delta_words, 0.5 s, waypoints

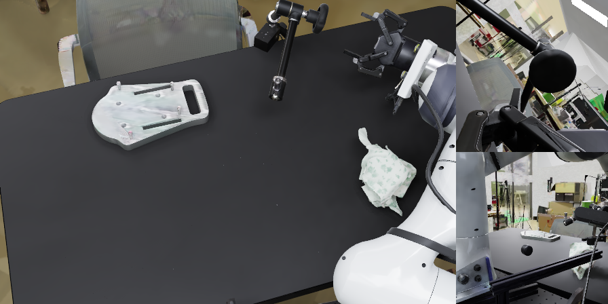R 293 1057 1071, -91 -15 39, 35 -79 51, 89. Camera 1251, 0 82 57, 100 0 0

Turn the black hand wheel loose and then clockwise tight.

R left 80 up 13 away 30 tipaway 2 ccw 10 tipleft 3
